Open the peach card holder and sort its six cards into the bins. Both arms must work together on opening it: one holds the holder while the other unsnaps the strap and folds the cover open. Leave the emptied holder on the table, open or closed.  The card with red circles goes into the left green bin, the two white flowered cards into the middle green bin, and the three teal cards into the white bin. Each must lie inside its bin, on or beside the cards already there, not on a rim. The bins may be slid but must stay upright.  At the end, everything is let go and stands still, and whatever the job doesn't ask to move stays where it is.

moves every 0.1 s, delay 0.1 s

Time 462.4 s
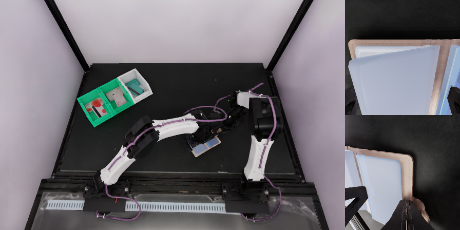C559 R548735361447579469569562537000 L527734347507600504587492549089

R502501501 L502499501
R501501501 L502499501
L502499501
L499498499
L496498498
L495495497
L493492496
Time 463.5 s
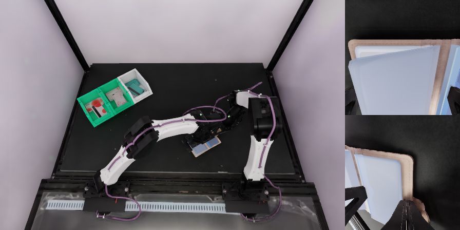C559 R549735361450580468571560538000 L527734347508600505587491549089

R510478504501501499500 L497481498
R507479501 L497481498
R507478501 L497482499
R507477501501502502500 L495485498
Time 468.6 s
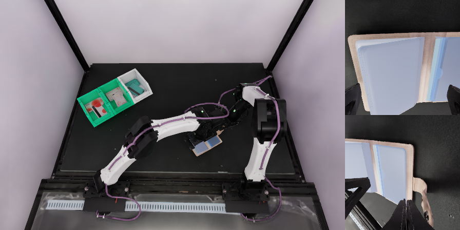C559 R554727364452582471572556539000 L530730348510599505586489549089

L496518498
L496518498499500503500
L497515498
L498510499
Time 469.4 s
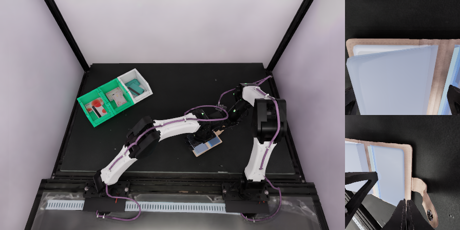C559 R554727364452582471572556539000 L529734348507600504586492550089

hold
L501500501
L502499502501500499500
L504499503
L505499503501500498500
L506499504501500497500
L507499504502500497500
L508499505502500496500
L510499505502501496500
L510499506502500496500
L510499505502500496500
L510499505502500496500
L510499505502500496500
L510499505502500496500
L510499505502500496500
L510499505502500496500
L509498505502500496500
L509498505502500496500
L509499505502500496500
L509499504502501496500
L509499504502501496500
L509498504502501496500
L510498505502500495500
L512498506503500495500
L513497507503500494500
L515497507504500493500
L515496508504500493500
L515496508504500493500
L514495508504500493500
L514494508504500493500
L514494508503500494500
L514494508503500494500
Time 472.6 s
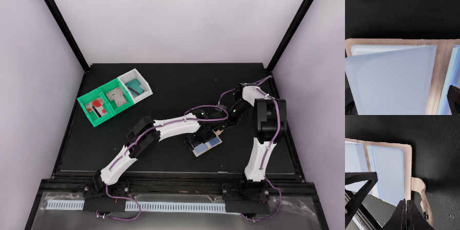C559 R554727364452583471573556539000 L529734348508600505586490550089

L513494507503500494500
L507495504502500497500
L503495502
L501496501
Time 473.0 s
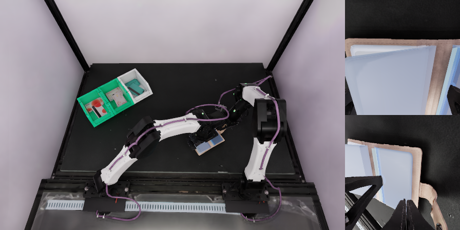C559 R554727364452583471573556539000 L533734349513599507586485549089

L500496500
L499496500
L498497499
L496498499
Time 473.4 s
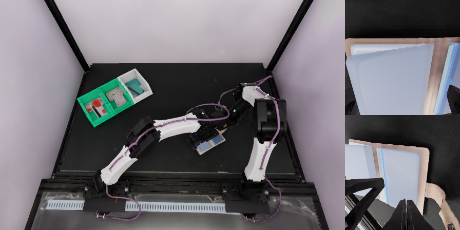C559 R554727364452583471573556539000 L534733350515598508585483549089

L494500498
L494500498
L494500498
L494500497
L494500497
R499506498499501501500 L494500498
R498512497498501503500 L494500498
R498517496498501504500 L495500498
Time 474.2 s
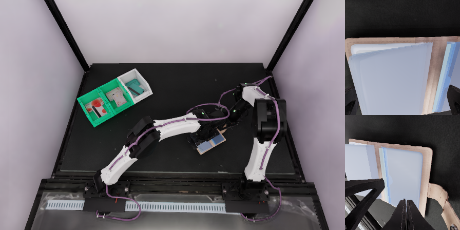C559 R554727362452582469573557538000 L534733350515598508585483549089

R496519498499501505500 L496500498
R496516502501501505500 L497499499
R495512505503501505500
R495510507504501505500
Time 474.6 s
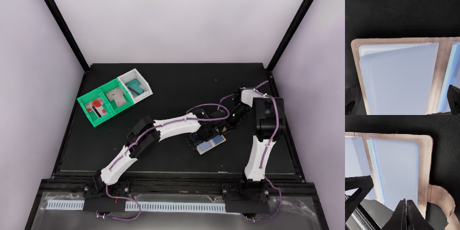C559 R554733360451580465573559535000 L533733350513599507586485549089

R495509507504500505500
R496510507504500504500 L505498502501501498500
R496511507504500504500 L509497503501501497500
R496511507504500503500 L512496505502501496500
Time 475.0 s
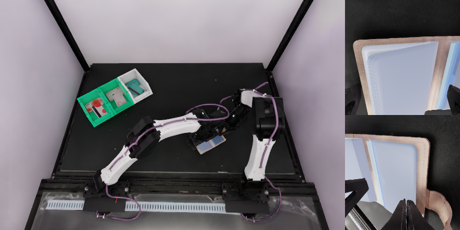C559 R554734360450580466572560535000 L532733350513599507586485549089

R497511507504500503500 L515495506503501495500
R498511507504499502500 L515494506503501494500
R498510507504499502500 L514493507504501493500
R498510506504499502500 L514491508505501491500
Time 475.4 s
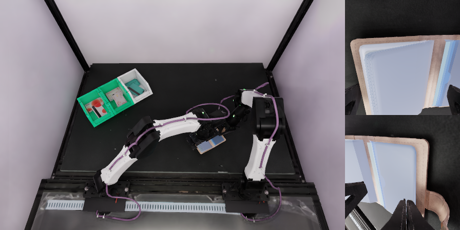C559 R554734360449579467572561534000 L533733350513599508586485549089

R498510506504499502500 L515488508505501490500
R498510506503499502500 L516485508506501488500
R498510505503499501500 L517478509507501487500
R498510505503499501500 L517473509508501485500
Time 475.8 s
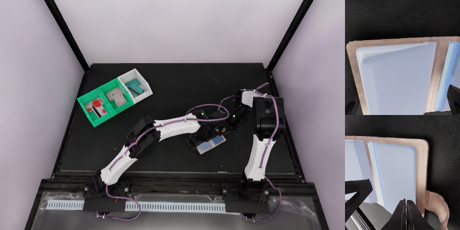C559 R554734360448579467571562534000 L533734350515598509585482549089

R498510504503498501500 L518471509508501485500
R498510504503498501500 L519470510509501484500
R498510504503498501500 L520470510509501484500
R498509504503498501500 L520471511509501484500
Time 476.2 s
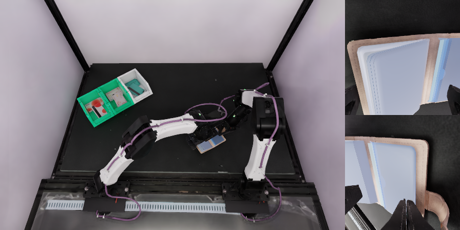C559 R554734360448579467571562534000 L533731350521597511584476548089

R498510504503498501500 L521471511509501484500
R498510504503498501500 L521472511509501485500
R498510505503498501500 L522472512509501485500
R498510504503498501500 L522471512509501484500
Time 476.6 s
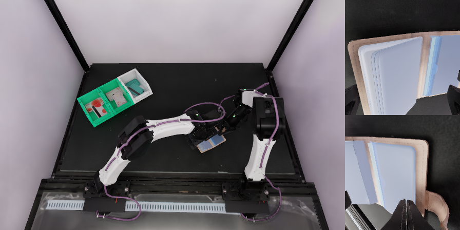C559 R554734360448579467571562534000 L534729350525596514583471548089

R498510504503498501500 L522472512509501485500
R498510504503498501500 L522474512508501485500
R498510504503499501500 L522475512508501487500
R498510504503498501500 L520478511507501488500
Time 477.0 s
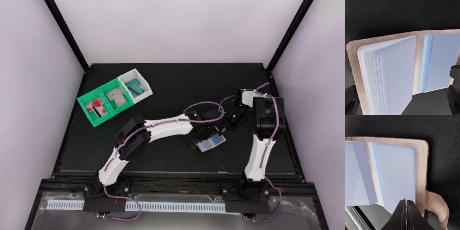C559 R554734360448579467571562534000 L535727351530594516581466547089

R498510504503498500500 L517480509506501490500
R498510504503498500500 L514481507505501491500
R498510504503498500500 L511483506504501493500
R498510504503498500500 L508488504503501495500
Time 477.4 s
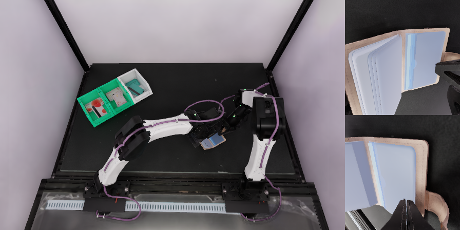C559 R554734360447578467571562534000 L539723353536591520579459545089

R498510504503498500500 L503495502
R498510504503498500500
R498510504503498500500 L498504499
R498510504503498500500 L498504498
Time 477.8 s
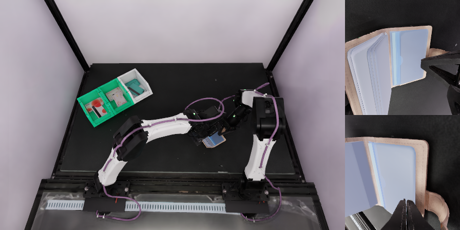C559 R554734360447578467571562534000 L540721354539590521578456544089

R498510504503498500500 L498504498
R498510504503498500500 L498504498
R498510504503498500500 L498504498
R498510504503498500500 L498504499
R498510504503498500500 L498503499
R498510504503498500500 L498503499
R498510504503498500500 L498503499
R498510504503498500500 L499502499499500501495
R498510504503498500500 L500502500499500501495
R498510504503498500500 L502501500499500501495
R498510504503498500500 L504500501500500500495
R498510504503498500500 L506499502500500500495
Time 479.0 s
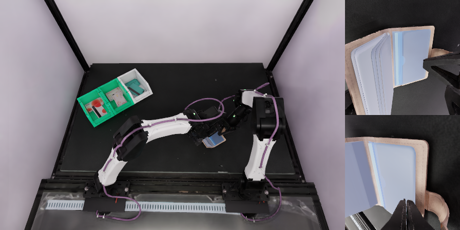C559 R554734360447578467571562534000 L539721353538590521579457544082

R498510504503498500500 L508497503500500499495
R498510504503498500500 L508497503500500499495
R498510504503498500500 L508500503500500499495
R498509504503498500500 L506503502500500500495
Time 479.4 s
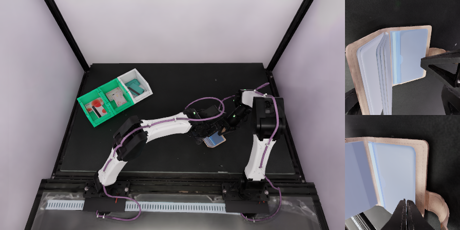C559 R554734360447578467571562534000 L540720354538590521578456544075

R498510504503498500500 L506503502500500500495
R498510504503498500500 L506503502500500500495
R498510504503498500500 L506503502500500500495
R498510504503498500500 L505504502500500500495
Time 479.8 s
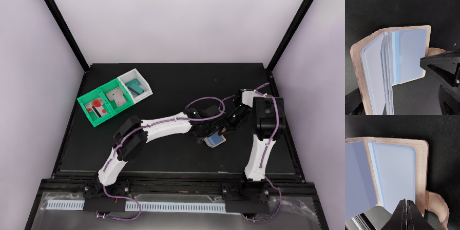C559 R554734360447578467571562534000 L541720354539590521578456544069

R498510504503498500500 L503504500500500500495
R498510504503498500500 L501503500500500500495
R498509504503498500500 L501501500500500500495
R498509504503498500500 L502500500500500500495
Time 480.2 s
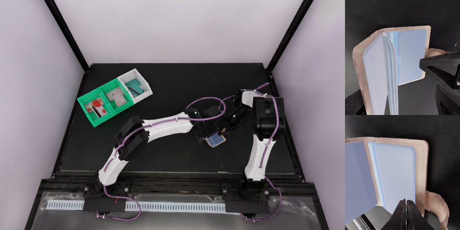C559 R554734360447578467571562534000 L541721354538590521579457544062

R498510504503498500500 L502500500500500499495
R498509504503498500500 L502500500500500499495
R498510504503498500500 L502500500500500499495
R498510504503498500500 L502500500500500499495
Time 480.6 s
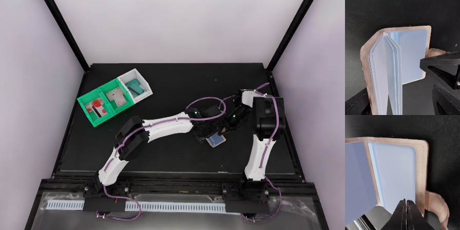C559 R554734360447578467571562534000 L541721354538590520579457544056

R498510504503498500500 L502500500500500499495
R498510504503498500500 L502500500500500499495
R498509504503498500500 L502500500500500499495
R498509504503498500500 L502500500500500499495
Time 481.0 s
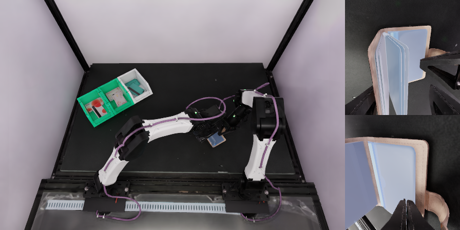C559 R554734360447578467571562534000 L541721354538590520579457544049

R498510504503498500500 L502500500500500499495
R498510504503498500500 L502500500500500499495
R498510504503498500500 L501500500500500500495
R498510504503498500500 L500501500500500500495
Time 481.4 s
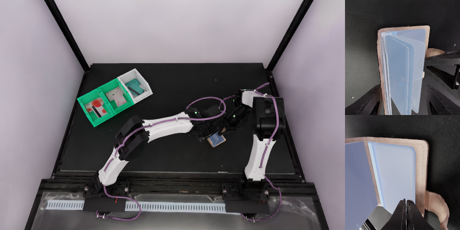C559 R554734360447578467571562534000 L541720354538590521578456544043

R498510504503498500500 L500501499500500500495
R498509504503498500500 L499502499500500501495
R498510504503498500500 L498502499499500501495
R498510504503498500500 L498502498499500501495
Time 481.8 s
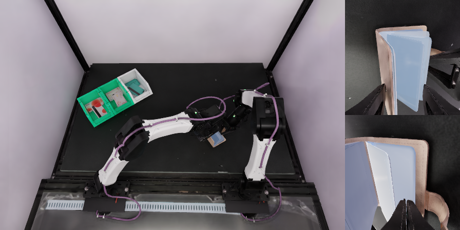C559 R554734360447578467571562534000 L542720355539589521578455544036

R498510504503498500500 L497502498499500501495
R498510504503498500500 L497502498499500501495
R498510504503498500500 L498502498499500501495
R498510504503498500500 L498502498
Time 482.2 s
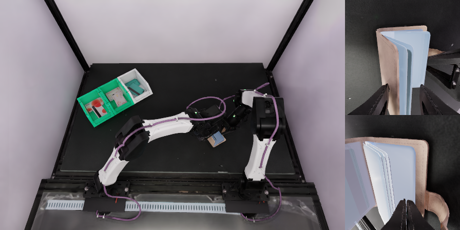C559 R554734360447578467571562534000 L542720355539589521578455544029

R498510504503498500500 L498501498
R498510504503498500500 L498501498
R498509504503498500500 L498501498
R498510504503498500500 L498501498
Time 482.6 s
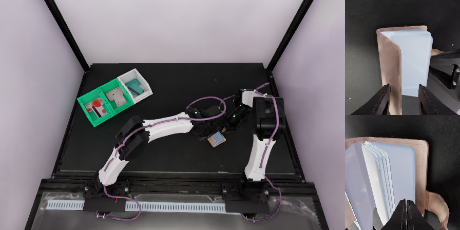C559 R554734360447578467571562534000 L542720355539590521578455544028

R498510504503498500500 L498501498
R498510504503498500500 L498501499
R498509504503498500500 L498501498
R498510504503498500500 L498501499
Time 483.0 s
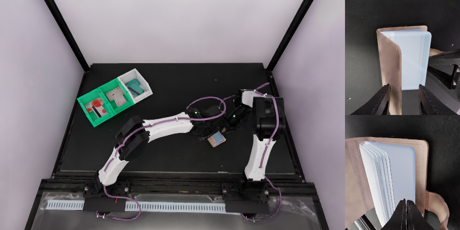C559 R554734360447578467571562534000 L542720355539590521578455544028

R498509504503498500500 L498501499
R498510504503498500500 L498501499
R498509504503498500500 L498501499
R502504505503498500500 L498501499
R505498506503499500500 L498501499
R508493508503499500500 L498501500
R511488509503498500500
R510480510503498500500
R508472511503498500500
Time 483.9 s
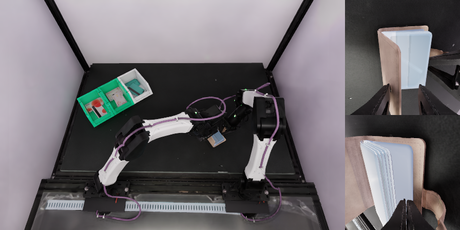C559 R556733361447579468571562534000 L541720354539590521578456544028

R497472507
R490474502
R488478500
R486481501
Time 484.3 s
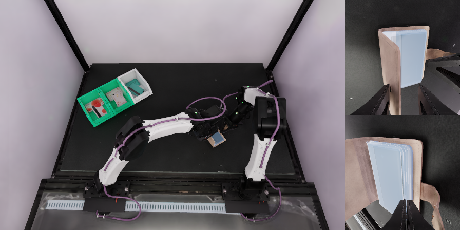C559 R555731361448578466570562535000 L541721354539590521578456544028

R487482501504500500500
R488484501504501500500
R490485502504501501500
R491489503504501501500
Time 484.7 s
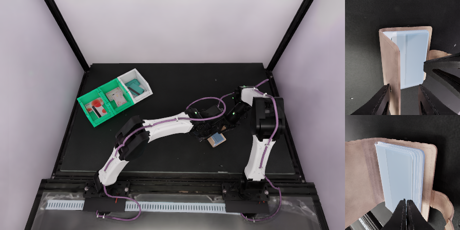C559 R552730360449579465571562535000 L541721354538590521578457544028

R492493504504501501500
R492495504505501502500
R492495504505501502500
R493493505505501502500
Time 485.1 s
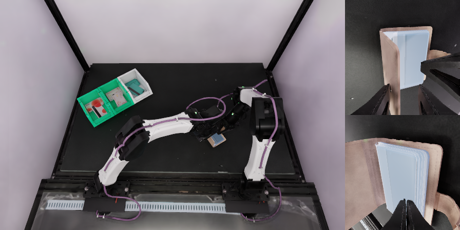C559 R552731360449579465571561534000 L541721354538590521578457544028

R494491506505501502500
R494490506505500502500
R494490506505500502500
R494490506505500502500
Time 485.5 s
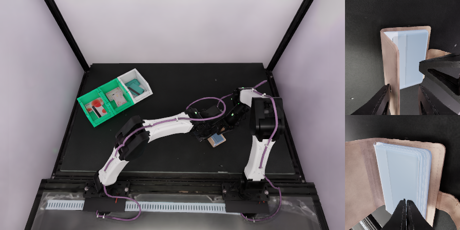C559 R552731360449579465571561534000 L541721354538590521578457544028

R494491506505500502500
R496491504504501502500
R497493502
R499497500
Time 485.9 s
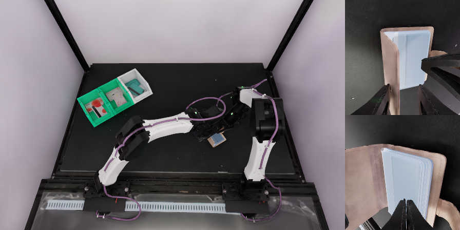C559 R550729362448580470570560538000 L541721354538590521578457544028

hold
R500501498
R501501499
R501501499
R501501499
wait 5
R501504499 L495500497
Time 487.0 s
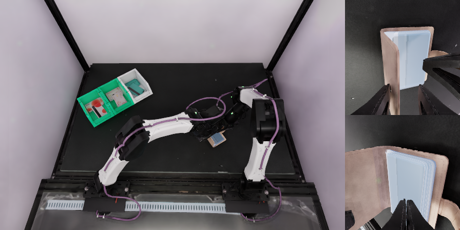C559 R550729362447579470570561537000 L541721354538590521578457544028

R501506499 L490501494
R501506499 L484503491
R500506499 L481503489
R500506499 L482505490
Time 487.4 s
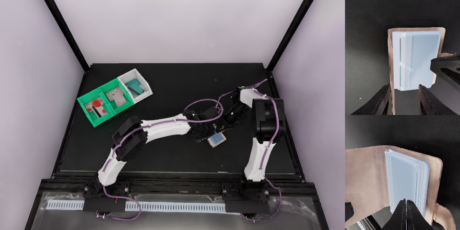C559 R550729362447579470570561537000 L536724352537591520579458545028

R500506500 L487502492
R501506500 L493497495503500495500
R501505500 L497491497504500493500
R501505500 L500490498505500492500
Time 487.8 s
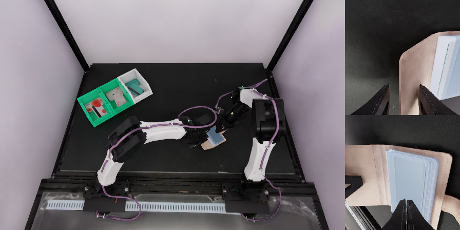C559 R550729361447579470570561537000 L528732348532593517581464546028

R500505500 L502492499505500492500
R501503501502500494500 L504494500504500492500
R501500501506500489500 L504494500504500493500
R502499501509499484500 L502489499505500491500
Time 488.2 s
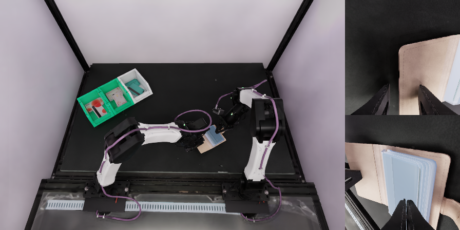C559 R550731361448580469572560535000 L525735346533593518581462546028

R503495503512498480500 L498487496505500491500
R505492506515498478500 L495481495507500487500
R507492508515500478500 L495474496509500484500
R508493508512500483500 L501466500512500479500
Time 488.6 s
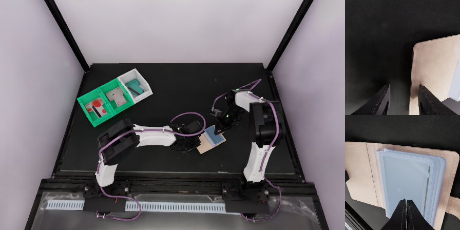C559 R549731360462589474579545542000 L520735344539590521578455544028

R508494509509501488500 L508461504514500476500
R508494509507501492500 L517460509514500476500
R507494507506500494500 L522461512515500475500
R505493506505500496500 L524464514515500476500
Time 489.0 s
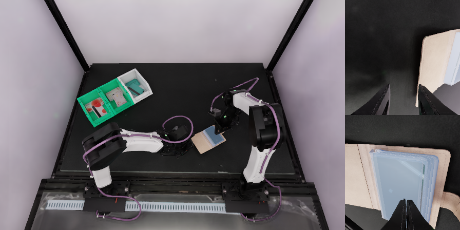C559 R550731360469592478582538542000 L518730342552581528570441540028

R504493505505499496500 L523467514514500477500
R503493505505499497500 L523466514514500478500
R502494504504499498500 L523464515514500478500
R500496502 L522464515514500478500
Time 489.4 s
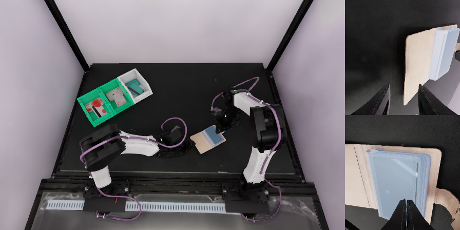C559 R551730362472594481583534544000 L521729344563570533561429536028

R500500501 L521465515514500479500
L518467513512500483500
L516471511510500487500
L513476509508500491500
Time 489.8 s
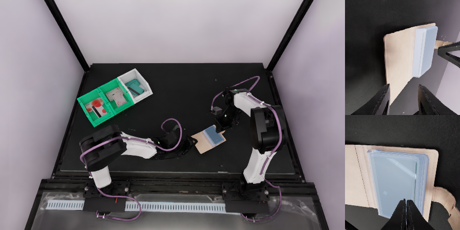C559 R551729362472594482583533544000 L523725345571560537551420531028

L510480508506500493500
L508483508506500495500
L507484507505500495500
L507485506505500495500
